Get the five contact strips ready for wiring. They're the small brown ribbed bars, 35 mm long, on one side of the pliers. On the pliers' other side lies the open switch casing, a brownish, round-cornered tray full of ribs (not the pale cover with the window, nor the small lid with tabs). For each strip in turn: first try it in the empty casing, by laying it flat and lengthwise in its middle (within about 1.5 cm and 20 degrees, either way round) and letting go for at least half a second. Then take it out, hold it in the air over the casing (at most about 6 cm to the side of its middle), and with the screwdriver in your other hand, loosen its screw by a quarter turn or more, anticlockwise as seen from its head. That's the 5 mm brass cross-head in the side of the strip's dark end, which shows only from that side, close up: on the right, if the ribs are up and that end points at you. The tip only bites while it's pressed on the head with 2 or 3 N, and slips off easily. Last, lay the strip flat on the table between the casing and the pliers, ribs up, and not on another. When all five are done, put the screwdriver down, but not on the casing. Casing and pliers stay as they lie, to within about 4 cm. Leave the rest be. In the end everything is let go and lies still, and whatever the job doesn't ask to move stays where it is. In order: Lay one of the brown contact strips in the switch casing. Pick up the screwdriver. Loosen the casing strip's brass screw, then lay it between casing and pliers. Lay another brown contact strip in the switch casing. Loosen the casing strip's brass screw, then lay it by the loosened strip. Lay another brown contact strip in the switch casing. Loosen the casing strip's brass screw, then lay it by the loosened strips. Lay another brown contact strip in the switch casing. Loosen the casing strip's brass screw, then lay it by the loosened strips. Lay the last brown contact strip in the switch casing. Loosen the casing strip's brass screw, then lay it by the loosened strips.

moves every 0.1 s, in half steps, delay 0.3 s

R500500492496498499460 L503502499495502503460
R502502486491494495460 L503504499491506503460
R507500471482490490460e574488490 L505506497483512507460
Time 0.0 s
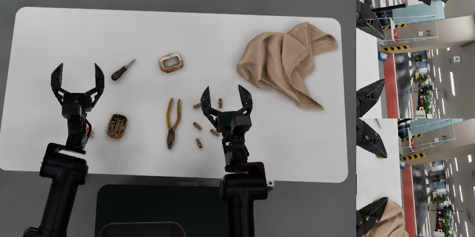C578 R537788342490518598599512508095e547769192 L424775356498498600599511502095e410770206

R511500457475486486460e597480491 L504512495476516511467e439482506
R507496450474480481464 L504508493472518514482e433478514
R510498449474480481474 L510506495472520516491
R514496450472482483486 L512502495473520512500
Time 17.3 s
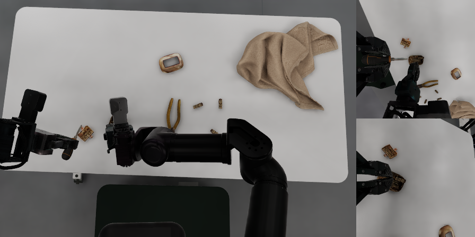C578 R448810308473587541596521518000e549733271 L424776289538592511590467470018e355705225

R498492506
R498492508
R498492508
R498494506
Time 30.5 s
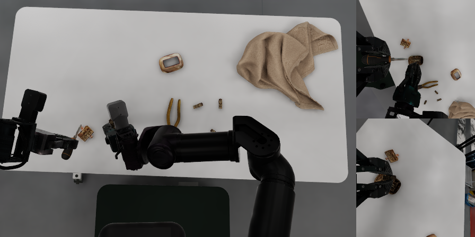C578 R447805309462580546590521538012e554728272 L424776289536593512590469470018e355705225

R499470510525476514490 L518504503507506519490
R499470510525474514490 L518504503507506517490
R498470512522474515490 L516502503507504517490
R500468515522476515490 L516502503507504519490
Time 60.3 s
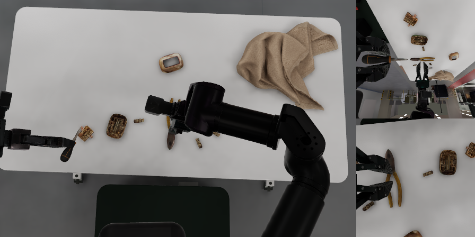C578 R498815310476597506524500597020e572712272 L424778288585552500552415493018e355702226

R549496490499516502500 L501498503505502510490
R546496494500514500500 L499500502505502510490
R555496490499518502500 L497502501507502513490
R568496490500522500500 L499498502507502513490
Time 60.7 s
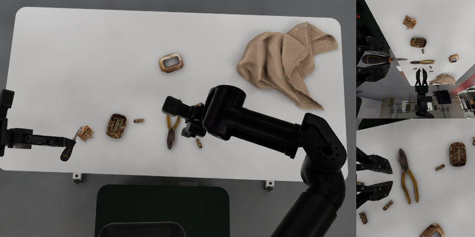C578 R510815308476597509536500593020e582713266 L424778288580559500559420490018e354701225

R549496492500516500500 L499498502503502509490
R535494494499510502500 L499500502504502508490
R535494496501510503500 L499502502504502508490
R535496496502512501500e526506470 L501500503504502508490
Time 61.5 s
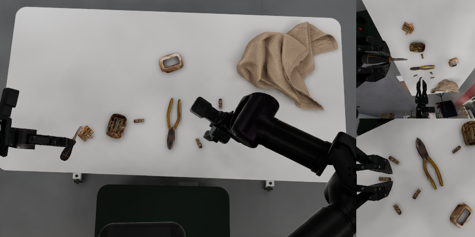C578 R529815305479597514554499584020e595712255 L423778288572569502569429484018e354700224

R506496500 L499500502501500503490
R506496500500504500500
R509496499 L499500502501502503490
R513496500499504502500 L497500501503502505490
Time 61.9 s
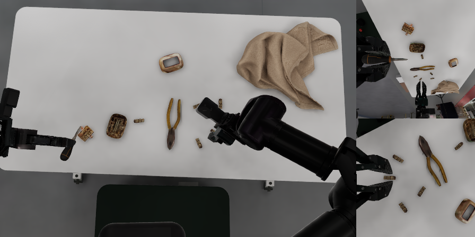C578 R532815305479597515557500582020e597713252 L423778288571571502570430483018e354700223

R506496500 L499500502
R499496502
R495496503
R495496503
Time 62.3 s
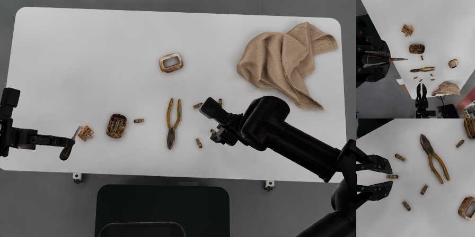C578 R534815304479597515559500581020e598712251 L423778289569572503571432482018e354700223

R495496503
R495496503
R497496501
hold
hold
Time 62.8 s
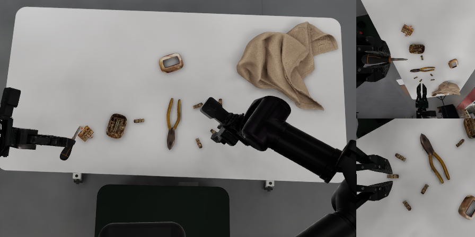C578 R534815304479597515559500581020e599712251 L423778289569572503572432482018e354700223

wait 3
R500506500
R500512500
R501526498 L500500500501500504490
R497536495 L500500500502500507490
R498534493 L502500501504502508490
R500526494 L500500500504502508490
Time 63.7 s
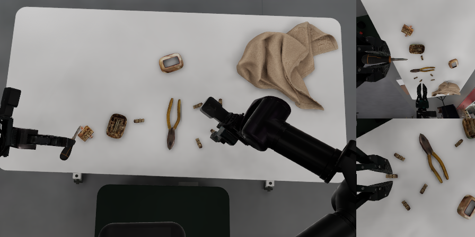C578 R534816305479596516559500581020e599713251 L423778289568573503572433482018e354700224

R501516496 L500498500504500508490
R501510498 L497500501504500508490
R500504500501498498480 L497500501504500508490
R501504498501498498480 L497500501503500509490
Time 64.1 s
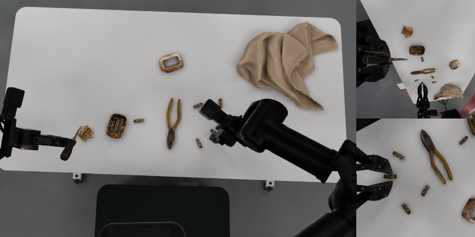C578 R534820304479596515559500581020e598715251 L423778289565576503575437480018e354700224

R501504498500498500487 L497500501502500507490
R501504498500500500490 L497500501504500508490
R501490496500500500490 L497500501503502509490
R501476496498500499490 L500498500504502508490
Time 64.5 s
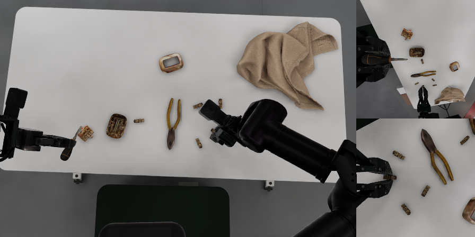C578 R534821304479596515559500581011e597715251 L423778289561579504578442478018e354699223

R480460504500506500490 L500500500504500508490
R458448512502514501490 L500500500502500507490
R432464510501518503490 L496500501502500507490
R425482512501520503490 L497500501502500507490
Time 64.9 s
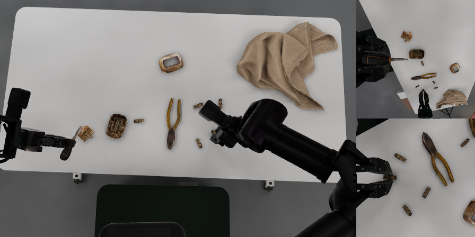C578 R534819303479597514560501580011e597715252 L423778289556583506581447475018e354699223

R423496505499522504490 L500500500503500505490
R450498505501514503490e475530513
R450498505501514503490e471532512 L497500501501500504490
R437498505499520502490 L495500503502500507490
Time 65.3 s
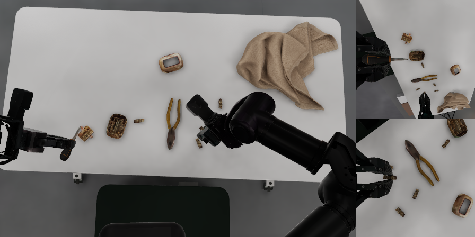C578 R523813304481597517569500573011e593716256 L423778289552585507583451475018e354699223

R421498504499522504490
R446500504499514502490
R447500502499514502490 L500500500503500505490
R437498507499522502490 L499500502502500507490
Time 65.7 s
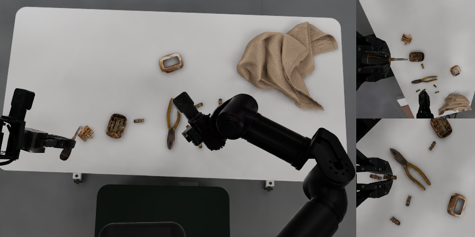C578 R510813305483596520579501561011e586723260 L423778289550586507584453473018e354699223

R420498500499522504490 L500500500503502505490
R445500502499514502490
R445500502499516502490 L498500499503500505490
R437498507499522502490 L497500501502500507490
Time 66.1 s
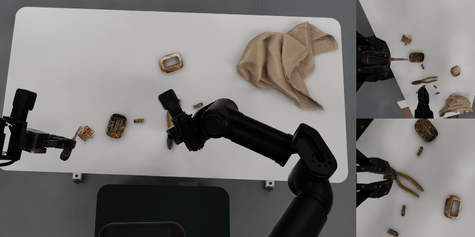C578 R498812306485596522587502550011e578727263 L423778289548587508585456473018e354699223

R420498500499522504490
R447498502499514502490e460526502
R446498500499514504490 L500502500503502505490
R436498505499522504490 L500502500502502507490
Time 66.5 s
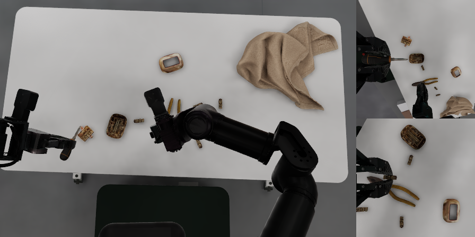C578 R486812307488596524593503537011e569732265 L423778289546589509586458472018e354699224

R420498500499524504490 L500500500502500507490
R446498500499516502490
R445498502499514502490e454498513 L500500500503502505490
R437498507499522502490e441494515 L498500499502502507490
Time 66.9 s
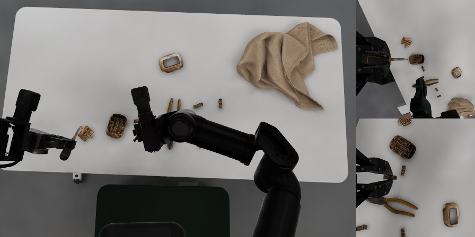C578 R474812307490596525597504524011e559737266 L423778289543590509587461471018e354699224

R427496504502520501490 L500500500502502507490
R449498503500514500490
R458506501499512502490
R461512504499514502490e458492506 L500500500503500505490
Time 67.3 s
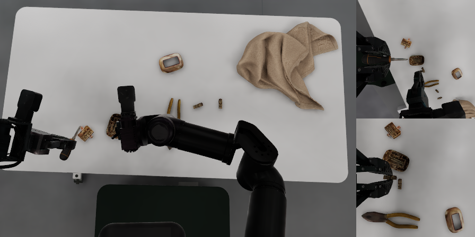C578 R462812308492596526599505510011e548738268 L423778289541591510588464470018e354699224

R460512500499512502490e460488508
R471508506502508501490
R484504503
R493510502
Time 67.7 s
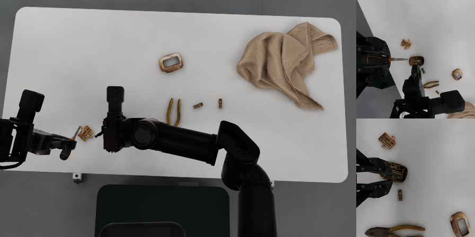C578 R454813308494597525600506501011e539738268 L423778289539592511589466469018e354699225

R497514503e492488506
R497516501e491486508
R498512506503502499490
R497514503
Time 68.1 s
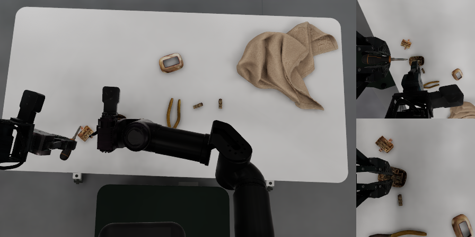C578 R450815308494597526600507497011e535737268 L423778289538592511589467469018e354699225

R496510501
R499508502
R499508502e498490506
R499506502500500500514e498488508
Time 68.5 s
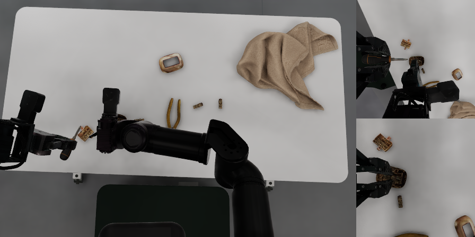C578 R450818308495596526600506496011e533736269 L423778289538592511589467469018e354699225

R499500504501500498509
R501500503500500500507
hold
hold
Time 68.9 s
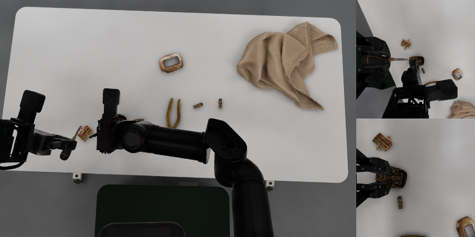C578 R450819308495596526600506496015e533735270 L423778289538592511589467469018e354699225

hold
hold
hold
hold
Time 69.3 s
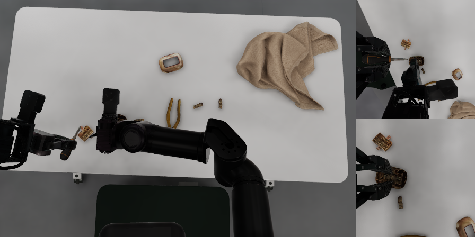C578 R450819308495596526600506496019e533735270 L423778289538592511589467469018e354699225

hold
hold
R500500500
R501502498
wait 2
R499502497500500500481
R499502497500500500481
R499502497500500500487
R499502496500500500489
R499502496500500500489
R499502496500500500489
